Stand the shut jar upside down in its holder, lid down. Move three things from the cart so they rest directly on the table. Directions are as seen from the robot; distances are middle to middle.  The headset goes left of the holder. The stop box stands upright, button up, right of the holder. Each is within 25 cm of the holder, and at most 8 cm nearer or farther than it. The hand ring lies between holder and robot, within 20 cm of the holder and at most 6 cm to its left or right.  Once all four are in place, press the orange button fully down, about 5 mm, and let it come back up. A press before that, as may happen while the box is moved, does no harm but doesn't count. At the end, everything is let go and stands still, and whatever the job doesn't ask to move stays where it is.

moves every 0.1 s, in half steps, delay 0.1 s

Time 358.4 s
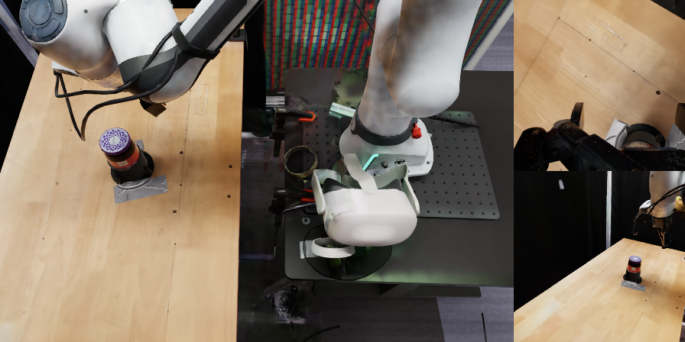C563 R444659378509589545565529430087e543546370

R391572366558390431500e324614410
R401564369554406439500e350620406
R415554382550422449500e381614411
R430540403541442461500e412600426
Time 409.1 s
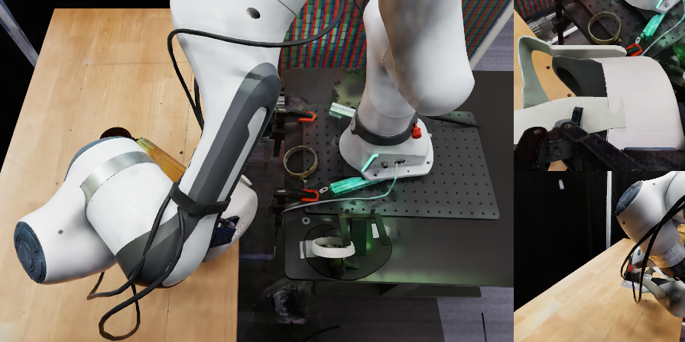C563 R483666319548574547578489439086e528555355

R420530479506460501490
R419530480506460501490
R419532480507458500490
R419530480507460500490
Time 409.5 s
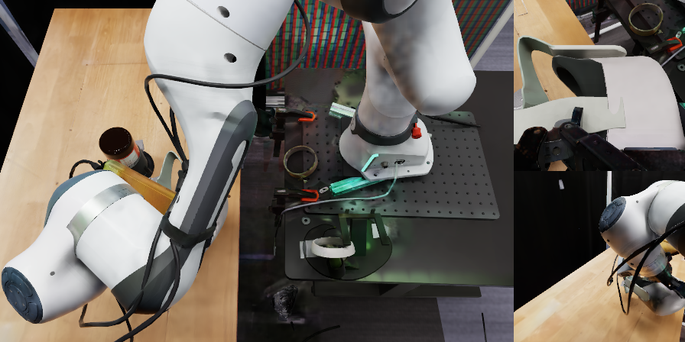C563 R469671318535573558588495453086e520562350

R419530480507460500490
R416532479507460500490
R419530480507460500490
R418534478506460501490
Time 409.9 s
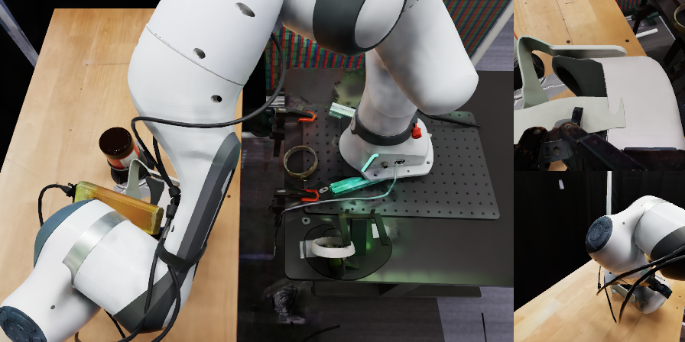C563 R456677318522571567595500469086e514569346

R416538476506460501490
R415544475504460502490
R438534473500470500490
R450548475499476498490
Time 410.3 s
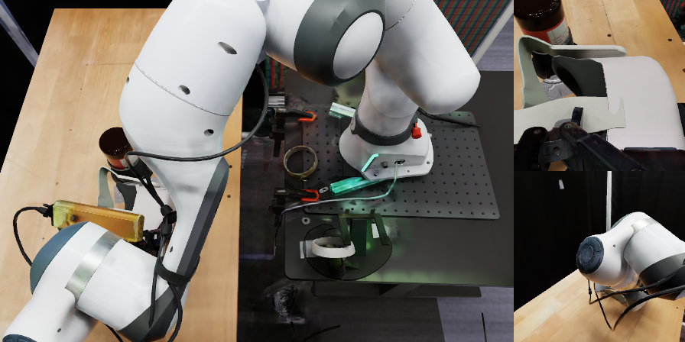C563 R444682319508567574599505484086e510576342

R457560474498482497490
R468560476496484495490
R481556477495488496490
R491544474494490495490
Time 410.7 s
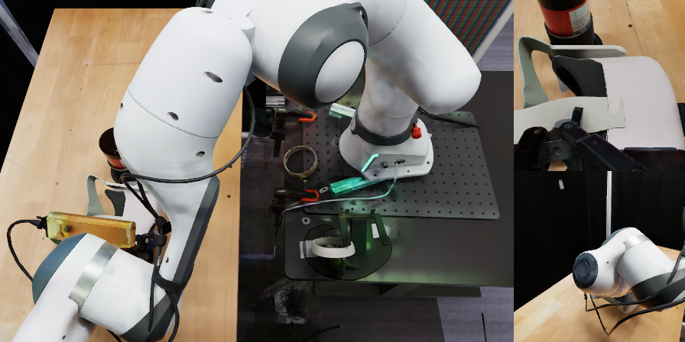C563 R438689319504566575599506490086e507581339

R497532475495490496490
R498520474495490496490
R500514473495490496490
R501510474495490496490
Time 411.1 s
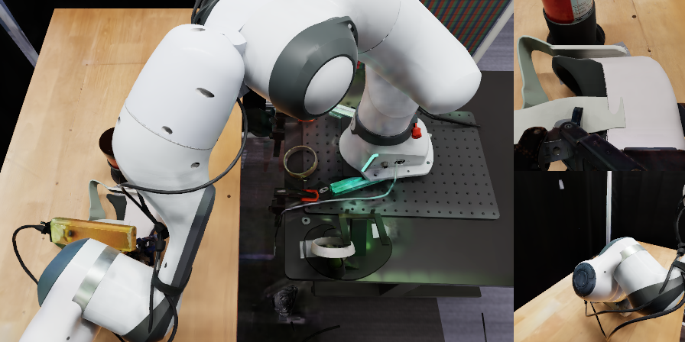C563 R437694319504566575599505490086e506585338

R501508474493490497490
R501506477493492497490
R501506477493492497490
R502506479495492496514
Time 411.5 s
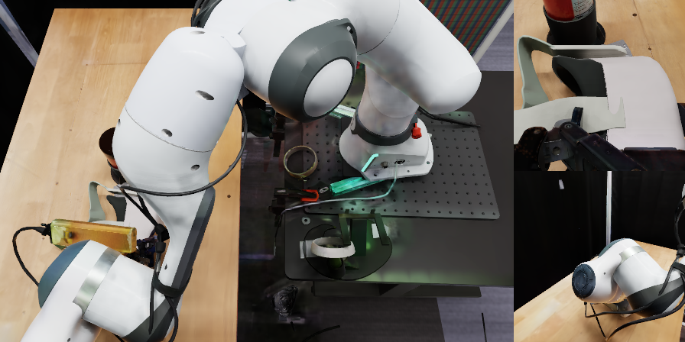C563 R437695319504566575599505490086e506585338

R504506478495492496500
R504506478495492496500
R504506482496494498500
R506508491
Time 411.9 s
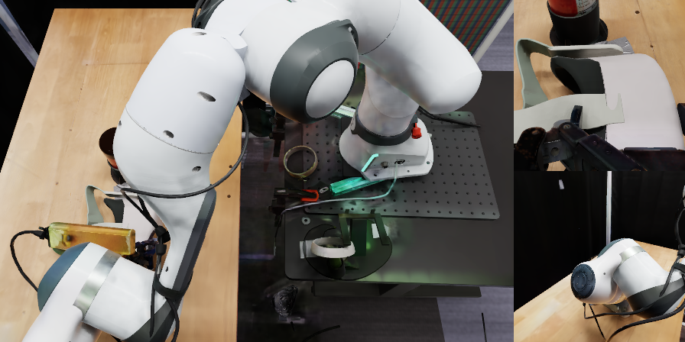C563 R436695317503567575600504493087e506585337

R506510498
R506510501
R506510501
R506510501
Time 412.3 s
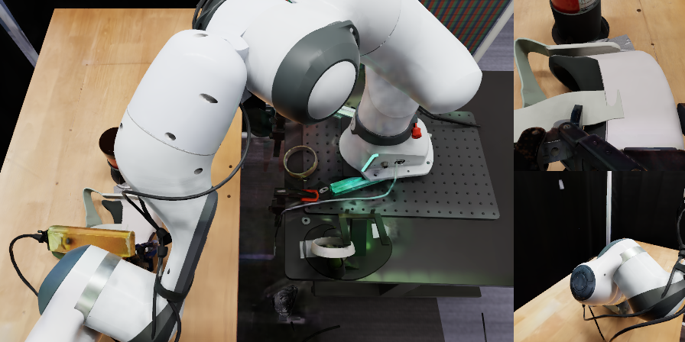C563 R436695316502567574600504494087e506585337

R506510501
R506508501
R508508501
R510496490
R512482479
R513470471
R513456463
R509430461
R504408465
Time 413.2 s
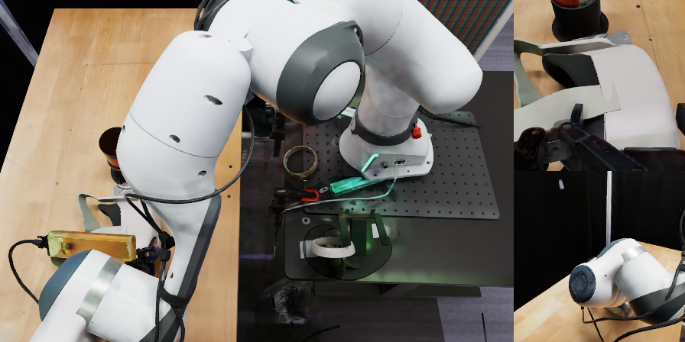C563 R437693312501568573600504496087e507585336

R499376468
R496354471503506498500
R499382481503506498500
R503418490503506498500
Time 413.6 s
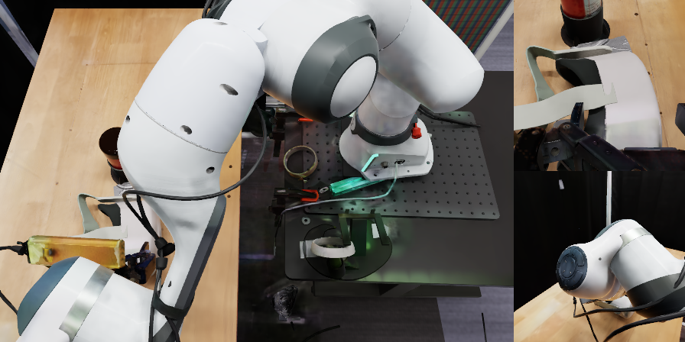C563 R436681306500569572600504497087e510582335

R507454503505506496500
R509476509508508497500
R509480509508508497500
R506482505505506496500
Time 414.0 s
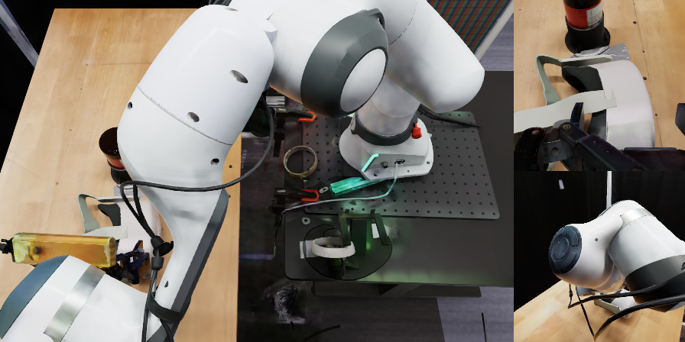C563 R436674305500569573600504496087e511580335

R503488500
R502496499
hold
R498506501
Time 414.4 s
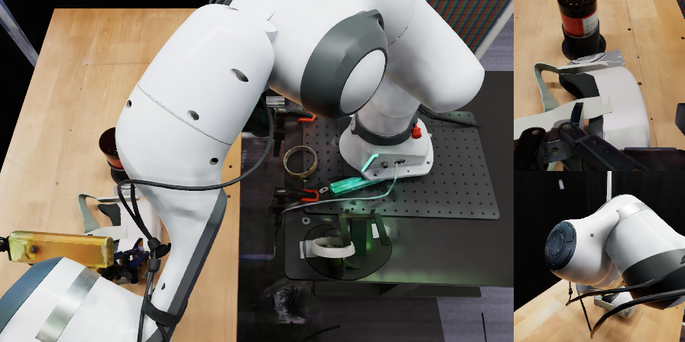C563 R437672306502568574600503494087e511580334

R498504501
hold
hold
hold
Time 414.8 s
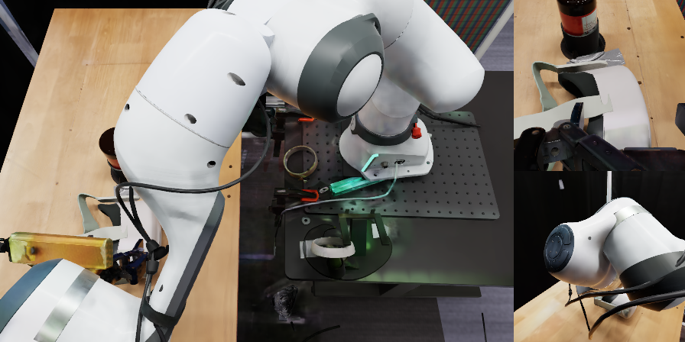C563 R437673305503568574600503494087e511581334

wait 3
R504498499500500503500e504494502
R514498495499504506500e507490503
R528498487497510510500e513482501
R548498480495516514500e521472502
R568498475494522519500e530460503
R589494470495528524500e541448505
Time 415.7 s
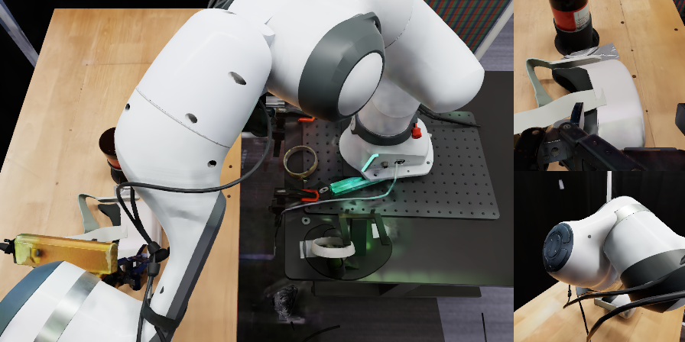C563 R440674303505569572599504489087e511581334

R607492467493532527500e550436508
R620492468492536530500e559428509
R632492471492542533500e565422515
R640494478494548536500e570418521
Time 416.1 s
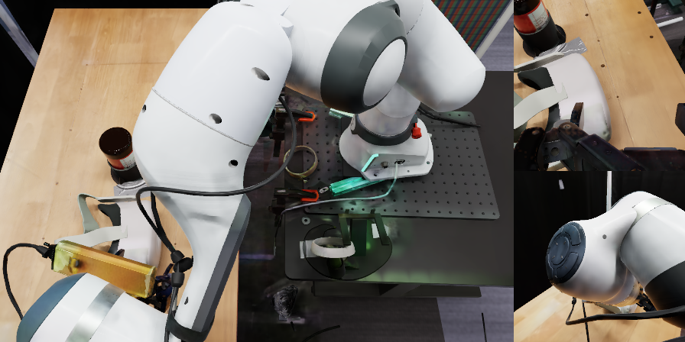C563 R454673296510572568595513472087e516576333

R648494487495552538500e575416525
R653496493495556538500e578416530
R658496500498560538500e582416535
R659494508501562539500e584418538
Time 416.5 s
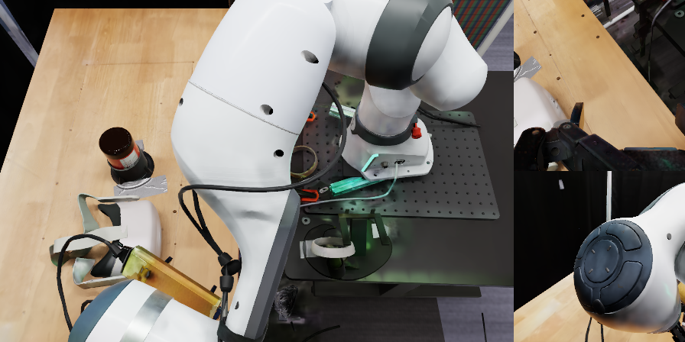C563 R475673289517575564582525449087e523568335

R657494515503564538500e585422542
R652496523504564536500e586426547
R646498528504566536500e585430550
R638498534507564537500e582434552
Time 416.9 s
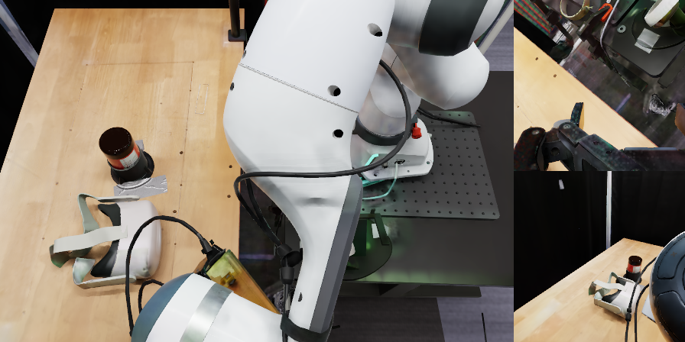C563 R499672287526576559559536428087e532560338

R627500536507562534500e579440551
R617500539508558531500e575446552
R604502538508554529500e570452548
R589502537507548527500e563460546
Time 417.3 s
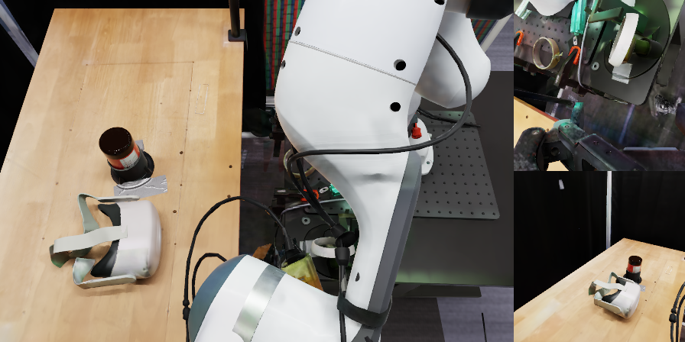C563 R518671289533577555531547417087e540554342

R572504534508542524500e555466542
R554504530505534521500e547472538
R536506526502526516500e538478532
R518506522499518513500e529482526
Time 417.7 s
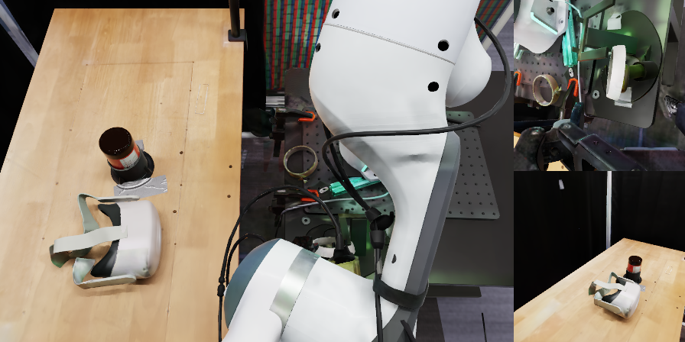C563 R529671292536577553512553416087e545551345

R507506517498512511500
R501506514497510510500
R501506512497508510500
R501506512497508507500
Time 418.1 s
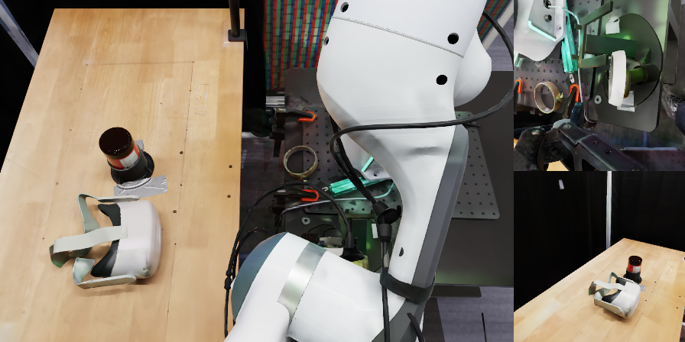C563 R530671293537577552508553416087e547550347

R501502512497506507500
R501500509
R504498505
R503498500
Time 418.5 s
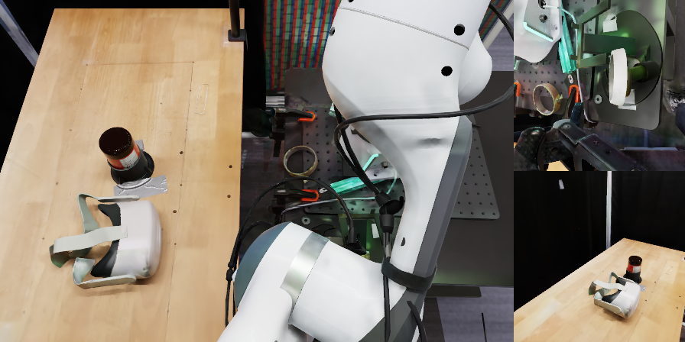C563 R530672294536579550504553415087e549549348

hold
hold
R498504497
R498504497
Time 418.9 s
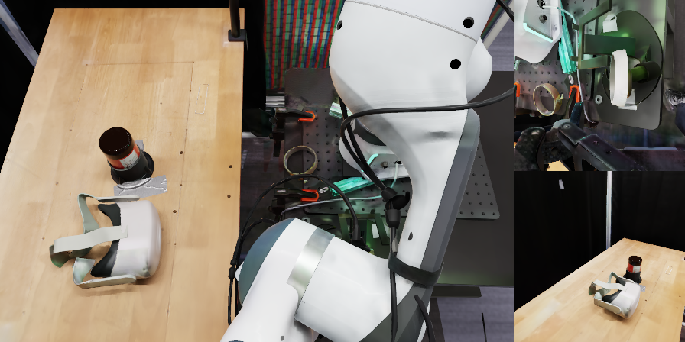C563 R530671295535579550503552415087e550548349

R499504498
R499504498
R499504498
R499504498
R505518506502498499485
R512532516503498500485
R519546526504498502473
R523552532504498502482
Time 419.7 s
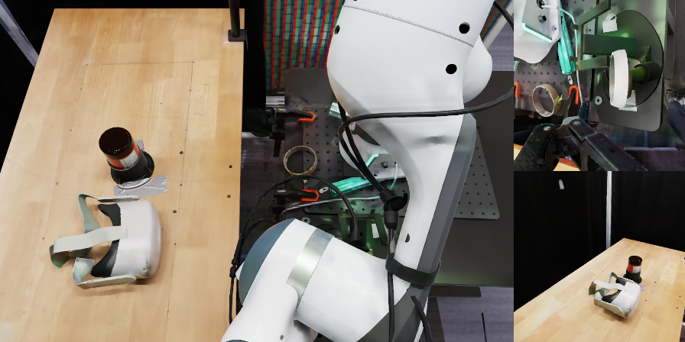C563 R531674296536579550503553415074e549549348

R525552534505498504471
R525550534505498506478
R519544530504496505482
R515538528504496505491
